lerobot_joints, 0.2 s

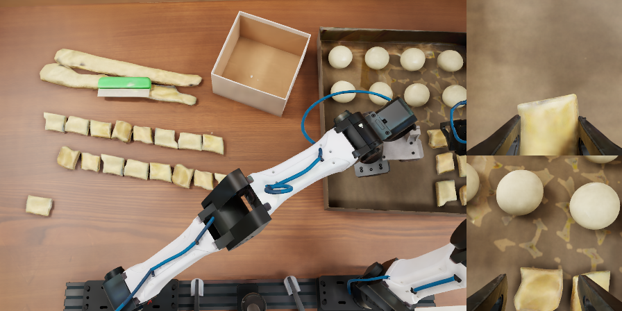R joints -44 104 64 -22 -30 -45, 353 -478 86, 63 8 -77, 13 -99 0, 52. L joints -59 153 144 -56 11 27, 281 -289 72, 5 -47 -88, -100 -4 -4, 37. Camera 38 27 919, 29 0 -96, -2 -100 -1
{"right_j1.pos": -44.1, "right_j2.pos": 104.0, "right_j3.pos": 63.8, "right_j4.pos": -22.4, "right_j5.pos": -30.0, "right_j6.pos": -44.8, "right_grip.pos": 55, "left_j1.pos": -59.4, "left_j2.pos": 152.6, "left_j3.pos": 143.6, "left_j4.pos": -55.7, "left_j5.pos": 10.9, "left_j6.pos": 26.6, "left_grip.pos": 39}

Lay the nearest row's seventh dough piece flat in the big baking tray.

{"right_j1.pos": -44.1, "right_j2.pos": 104.0, "right_j3.pos": 63.8, "right_j4.pos": -22.4, "right_j5.pos": -30.0, "right_j6.pos": -44.8, "right_grip.pos": 56, "left_j1.pos": -59.6, "left_j2.pos": 155.8, "left_j3.pos": 144.7, "left_j4.pos": -55.8, "left_j5.pos": 13.6, "left_j6.pos": 26.9, "left_grip.pos": 38}
